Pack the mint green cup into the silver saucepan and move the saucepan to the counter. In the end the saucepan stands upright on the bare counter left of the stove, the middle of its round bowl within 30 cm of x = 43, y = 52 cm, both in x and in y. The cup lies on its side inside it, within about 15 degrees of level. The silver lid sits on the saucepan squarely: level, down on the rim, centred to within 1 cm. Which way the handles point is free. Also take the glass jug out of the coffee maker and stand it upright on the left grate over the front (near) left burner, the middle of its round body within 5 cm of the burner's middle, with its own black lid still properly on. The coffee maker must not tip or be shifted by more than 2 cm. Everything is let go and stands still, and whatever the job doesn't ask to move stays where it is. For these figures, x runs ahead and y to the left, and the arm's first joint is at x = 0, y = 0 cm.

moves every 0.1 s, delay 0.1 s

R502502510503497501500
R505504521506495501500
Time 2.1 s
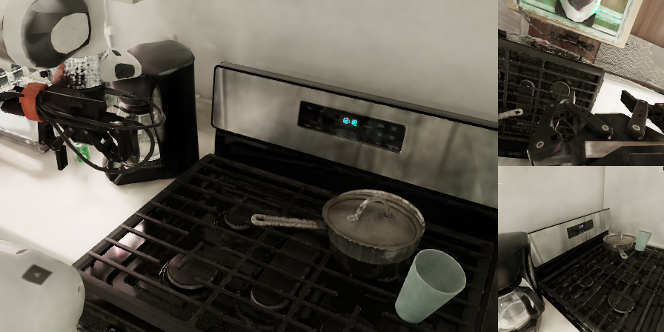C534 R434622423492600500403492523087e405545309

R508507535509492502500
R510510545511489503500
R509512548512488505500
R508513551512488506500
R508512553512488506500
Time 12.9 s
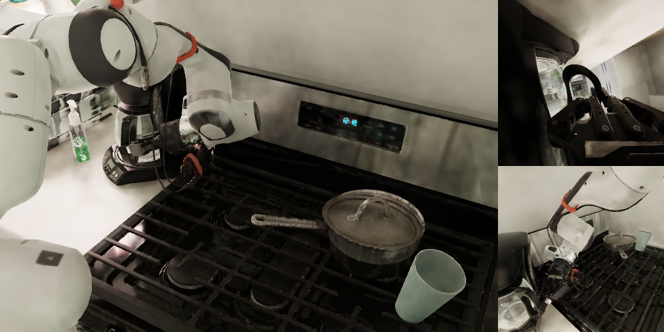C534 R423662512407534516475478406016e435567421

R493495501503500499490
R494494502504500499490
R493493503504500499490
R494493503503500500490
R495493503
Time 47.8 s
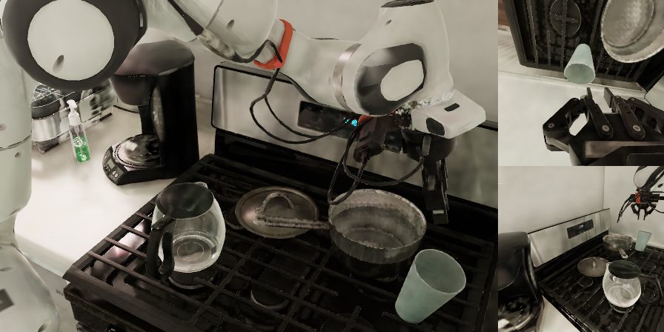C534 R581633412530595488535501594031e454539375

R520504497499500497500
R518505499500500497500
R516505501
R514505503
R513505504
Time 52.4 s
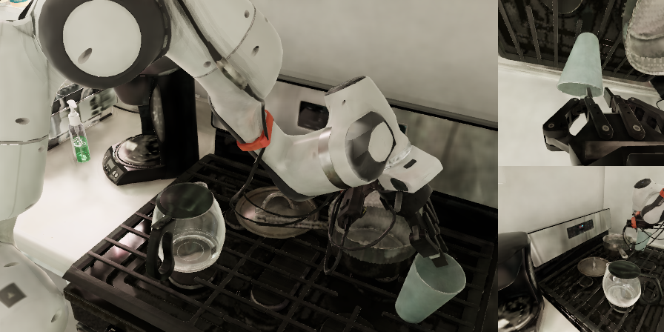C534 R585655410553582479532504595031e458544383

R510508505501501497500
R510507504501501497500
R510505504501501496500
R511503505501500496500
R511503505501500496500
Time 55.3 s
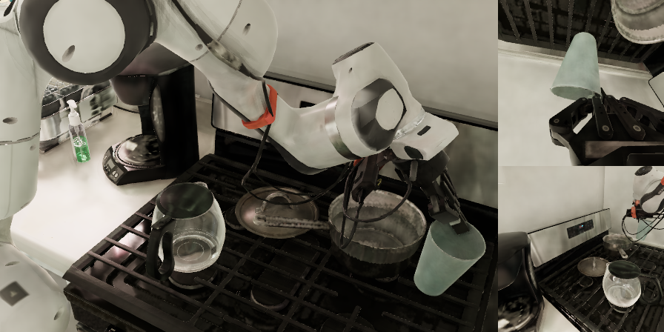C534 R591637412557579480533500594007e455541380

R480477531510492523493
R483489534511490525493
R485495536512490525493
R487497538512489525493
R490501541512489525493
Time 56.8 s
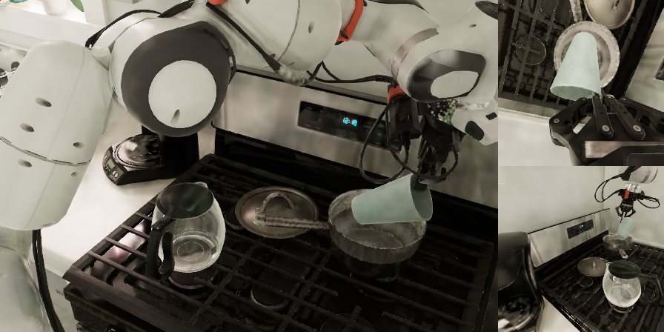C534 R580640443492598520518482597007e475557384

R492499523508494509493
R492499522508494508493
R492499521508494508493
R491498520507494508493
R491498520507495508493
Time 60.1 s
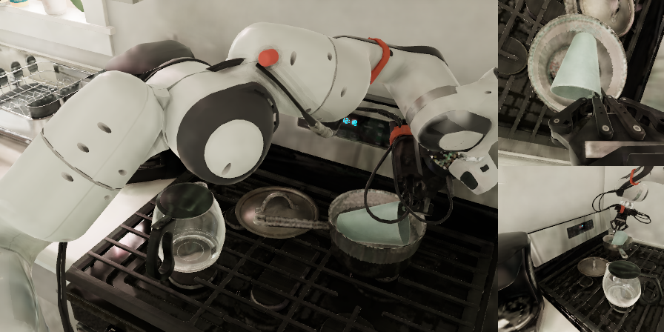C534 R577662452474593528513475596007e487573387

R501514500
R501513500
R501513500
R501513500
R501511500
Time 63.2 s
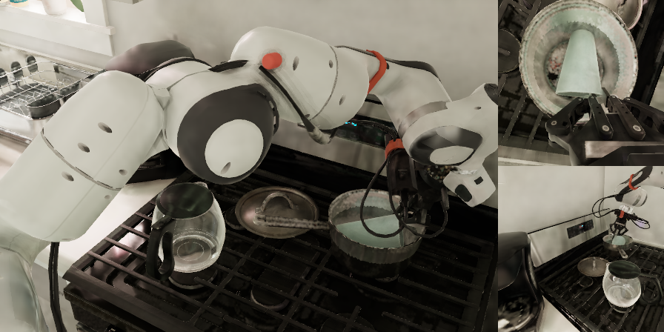C534 R578668452477593528512474596018e486573387

R503490496
R507480492
R508471489
R502457486499502501514
R495447483499504500514
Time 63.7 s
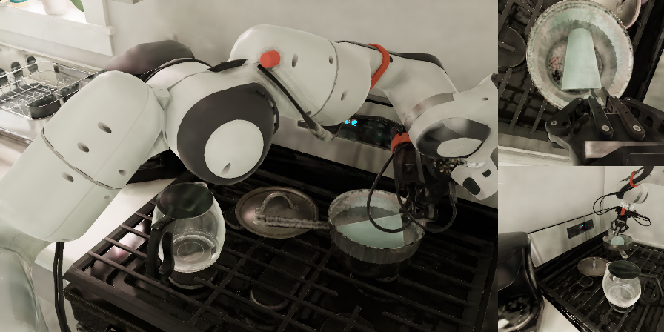C534 R581663450478594528511474596020e486572386

R480456477498508498511
R465470471498512496500
R454486465497514494500
R456497471497511496500
R451502469497512495500
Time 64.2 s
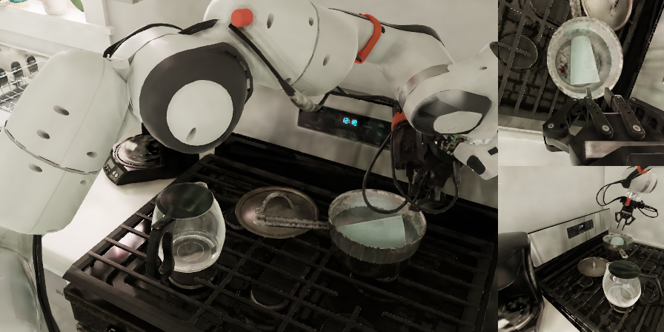C534 R579650443487595528518474595032e478559382

R451503468497513494500
R451503465497514492500
R456501471498512494500
R458499474499511495500
R463498477499510495500
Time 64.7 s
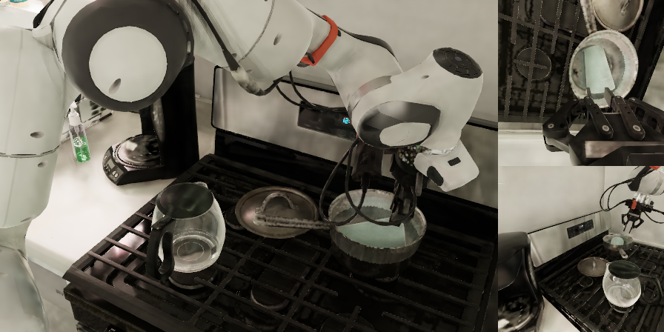C534 R568650433499597526528476593032e463545377

R468499479499509495500
R471500482499508496500
R475500485500507497500
R479500488500506497500
R482500489500505498500
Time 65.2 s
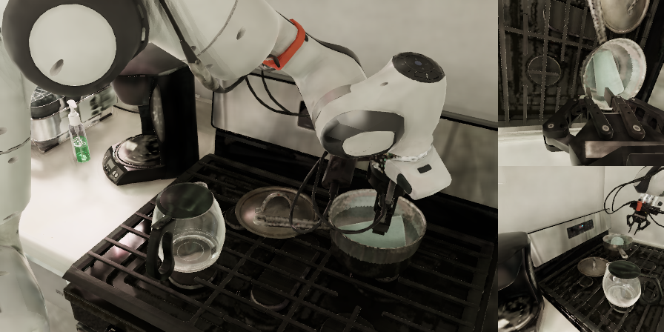C534 R561650427506597525534475590032e454538372

R483500491499505498500
R484500491499505498500
R485500492499505497500
R487500494500504498500
R489500496500503499500
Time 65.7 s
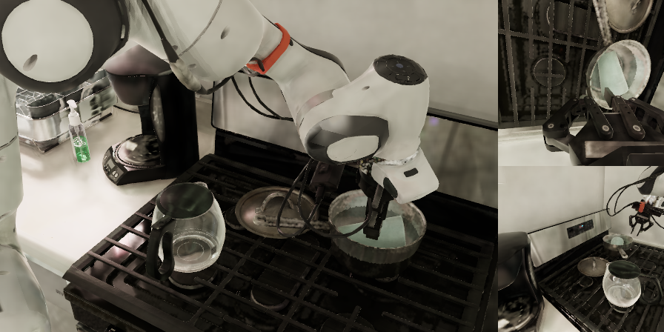C534 R557650424510597523537475589032e451536370

R491499497
R493499498
R494500499
R494500499
R494500499
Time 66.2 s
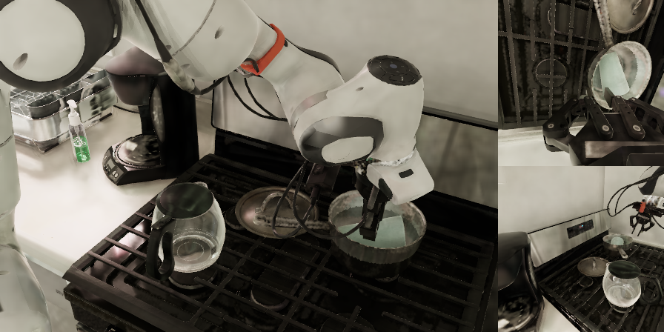C534 R556650423510597523538475589032e449536369

R496500499
R498499499
hold
hold
hold
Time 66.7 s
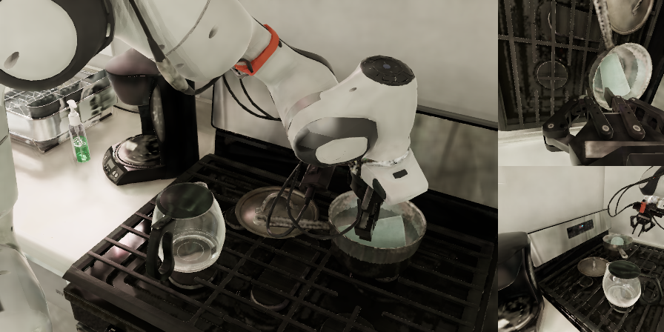C534 R555650423511597523539475588032e448535369

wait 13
R502510503
R503518505
R504529508
R505534510
R504532510
R504528510
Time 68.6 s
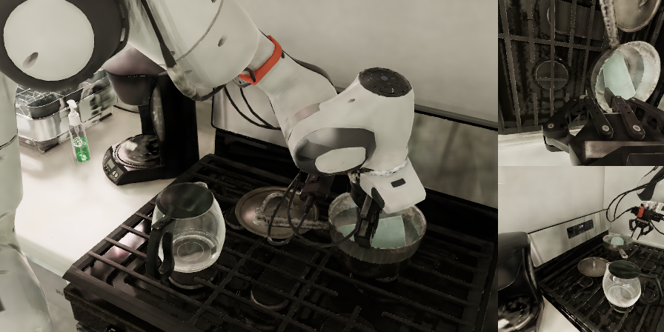C534 R555656424511597521539476589032e451537371

R504522510
R505516509
R505513509
R505511508503499500500
R505510508503499500500
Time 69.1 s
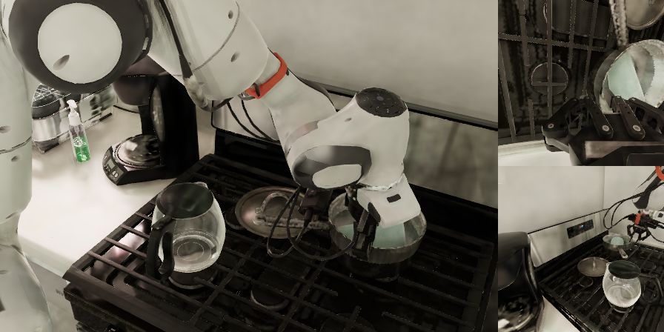C534 R555664425511597521540477589032e455539374

R505508507
R505508507
R505509508
R505508507
R504507507
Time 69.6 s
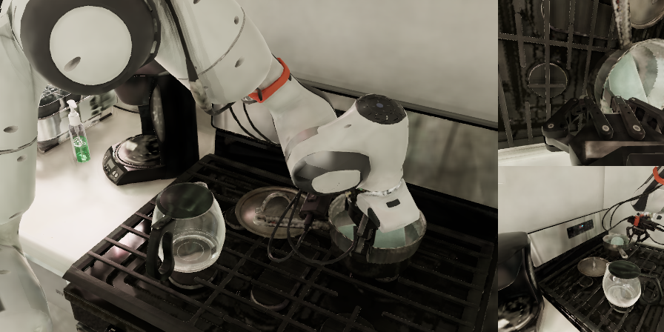C534 R556667426511597521540476589032e456540376

R504505506
R504503506
R504502505
R504501505
R504501503502499500467
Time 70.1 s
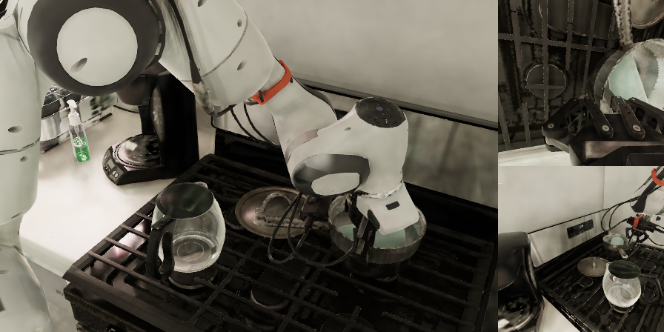C534 R556668427511597522540476589032e457541376

R503501502501500500467
R502501501501500500470
R500501500500500500479
R499500500500500500488
R499499501500500500494
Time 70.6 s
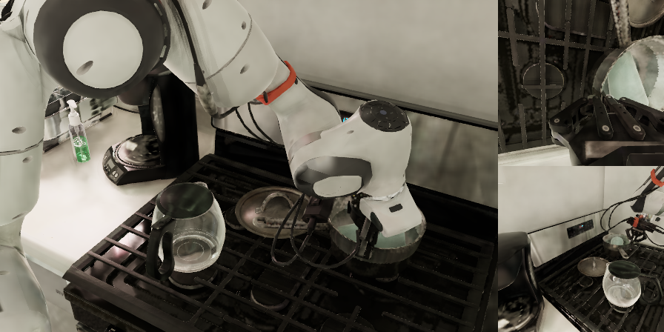C534 R557669427511597523539474588006e458541377

R499499501500500500494
R499499500500500500494
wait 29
R498489501
R497478501
R496458502
R496437502
R495420503501500499494
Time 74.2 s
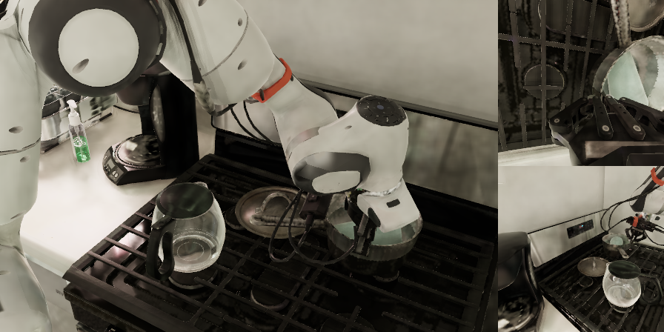C534 R555666428510597522538476589006e456540376

R494412503
R487412506502497499494
R482417509501494500494
R471426515501489500494
R463434520501485500494
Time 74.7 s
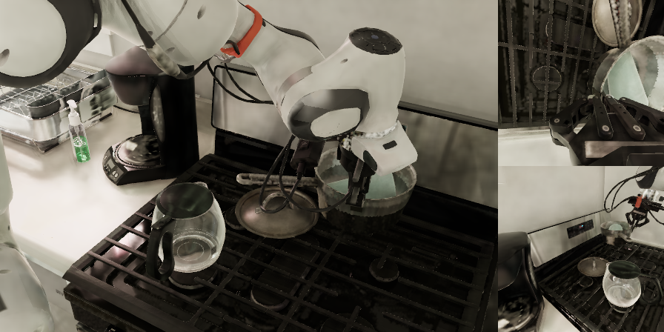C534 R549641432509597523532475591006e444534367

R460449522501482500494
R460461522501481499494
R464472518501482499494
R465479517500482499494
R465481516501481499494
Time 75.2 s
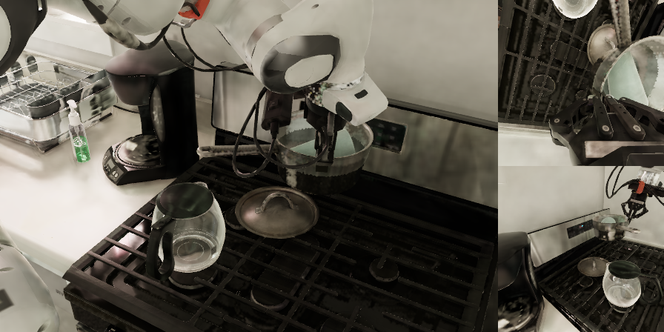C534 R532627441503597525512475596006e434531361

R468482515501482499494
R467481516501482499494
R465481517502482499494
R467481517502483499494
R464482517502482499494
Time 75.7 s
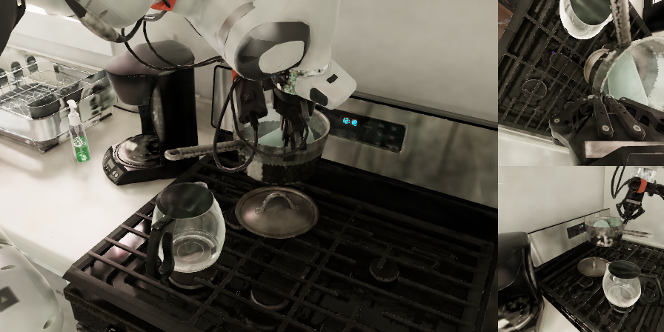C534 R518626447497597524490476597006e429530359

R463482518502482499494
R464483517502482500494
R463484518503482500494
R462485518503482500494
R462485518503483501494
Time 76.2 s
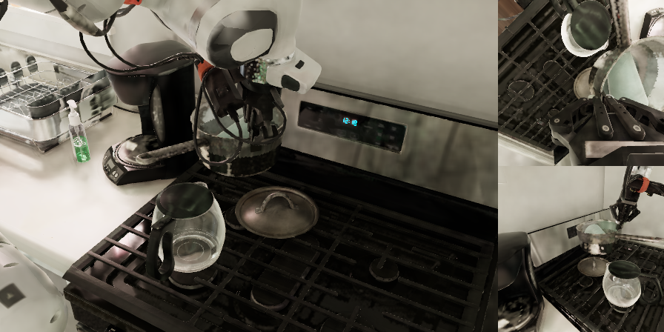C534 R502625454492597522468477592006e426530356

R460486519503483501494
R459487519503483502494
R458487520504483502494
R457488520504483502494
R457489520504483502494
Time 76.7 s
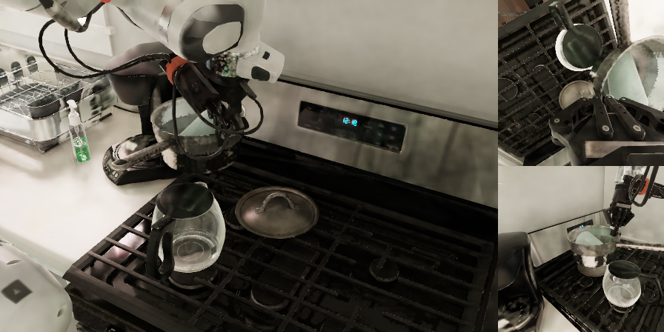C534 R485626460488597519448478582006e423530355

R456489520503483502494
R469488515503488502494
R469489515503488503494
R468490515503487503494
R462491517503485503494
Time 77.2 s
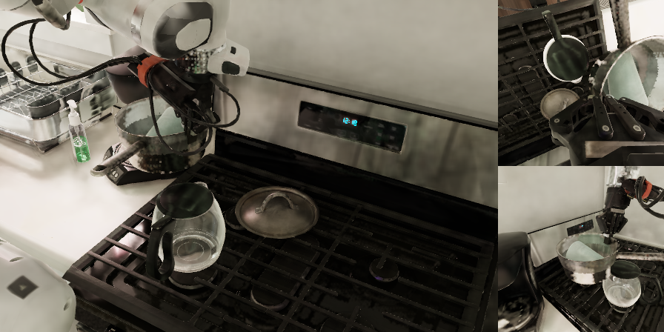C534 R470628465485598516433478571006e422530355

R469490516503488503494
R466490517503488503494
R465491518503487504494
R461493520503485504494
R469492517503489504494
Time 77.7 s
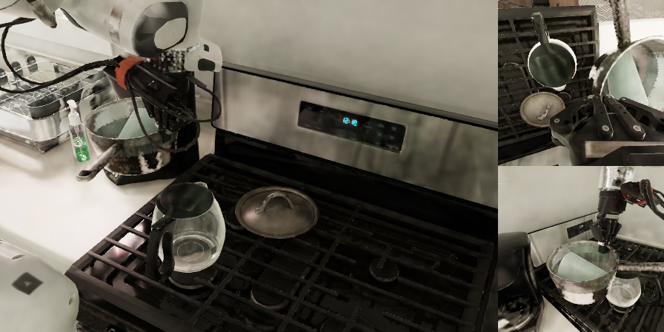C534 R456629469483598513422478558006e421530355

R468495519502489504494
R467498520502488503494
R463502523502486504494
R471500522502489504494
R471506524503489504494
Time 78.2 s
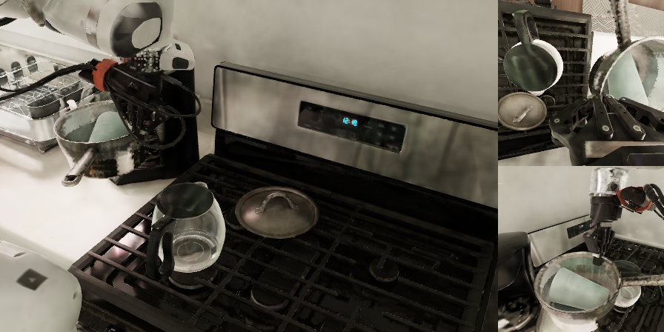C534 R442632471480598510413478545006e420530356

R473511526503489503494
R470516529504488503494
R477512526503491504494
R479518525503493504494
R482523524503493504494
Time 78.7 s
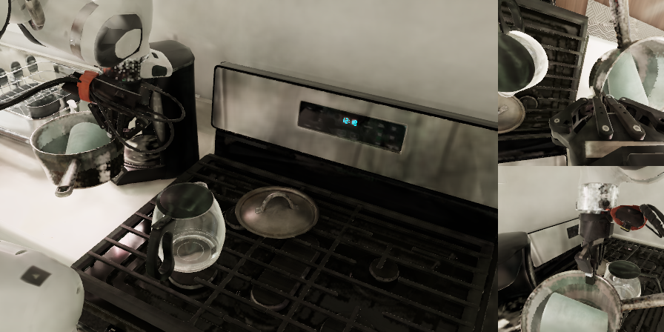C534 R431639474479598506408478532006e421530362

R481529525503493503494
R485522523503495503494
R487526522503496504494
R490530522503497504494
R492535521503497503494
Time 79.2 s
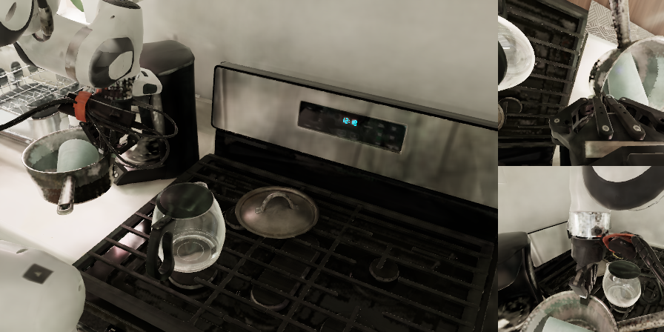C534 R424651477478597505406477524006e423531370

R494527520502498503494
R493530519502498503494
R493529520502498503494
R493529520503498503494
R493527519503498503494
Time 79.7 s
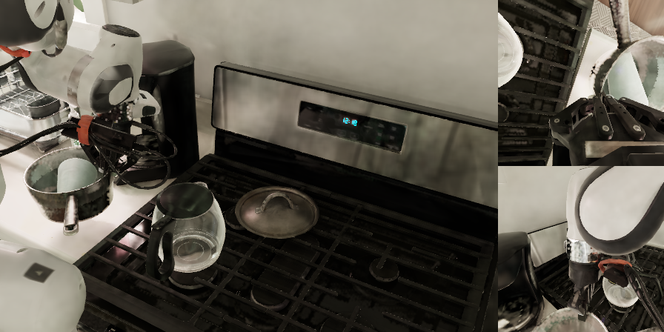C534 R422664479478597504405477520006e425533378

R494519518502499503494
R497515517502500503494
R498511516502501503494
R499508517503501503494
R499505517503501503494
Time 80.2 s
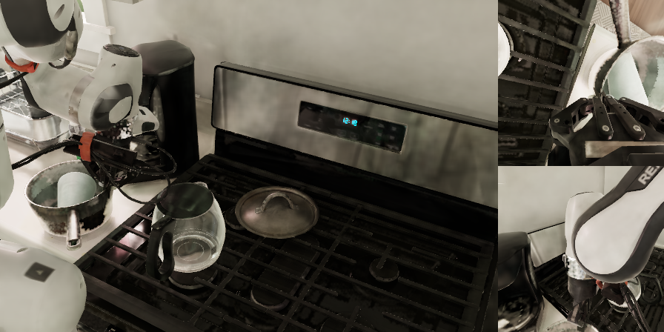C534 R420673479477597503404477518006e427536385

R499505516503501503494
R499505515502501503494
R499505515502500503494
R499503515502500503494
R499502515502501502494
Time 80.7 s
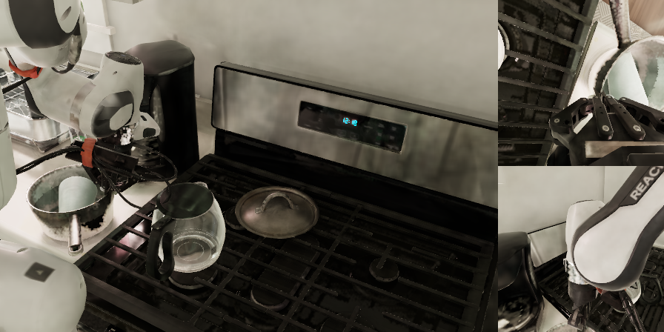C534 R420676480477597503404477518006e427537388

R500502515502501502494
R500502515502501502494
R500502514502501502494
R500502514502501502494
R500502514502501502494
R500502514502501502494
R500502514502501503494
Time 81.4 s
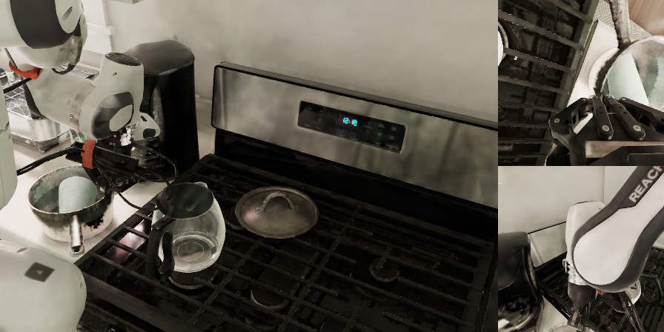C534 R420677480477597504404476518006e427537388

R500502513
R500501511
R501500507
R501500503
hold
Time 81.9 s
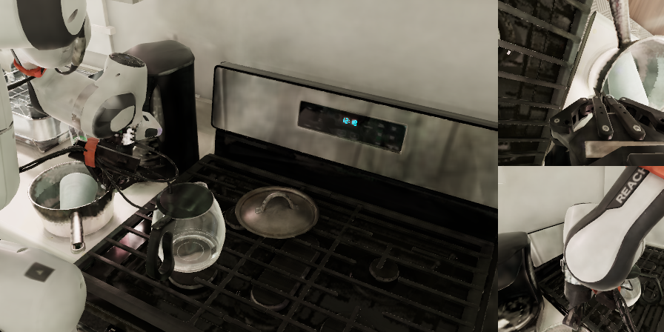C534 R420677484475597506405474518006e428538390

R501500498
R501500497
R501500497
R501500497
R501500497
R501500497
R501500497
R501500497
R501500497
R501500497
R500500497499500499527
R500500497499500499527
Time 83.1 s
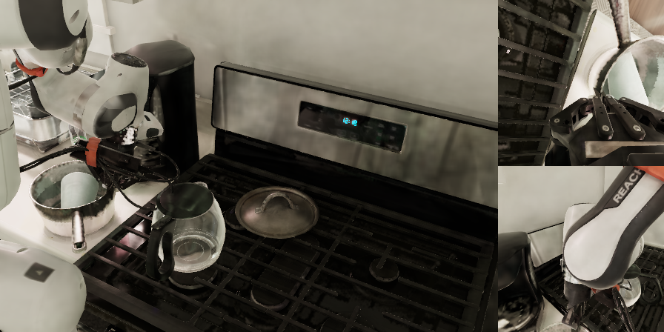C534 R420677484474596506405473518006e428538390

R500500497499500499526
R500501497499500499517
R499500497499500499509
R499500498
hold
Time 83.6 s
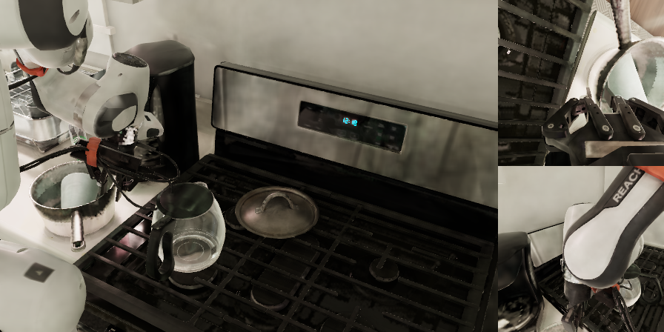C534 R420677484474596506405473518033e428538390

hold
hold
hold
hold
hold
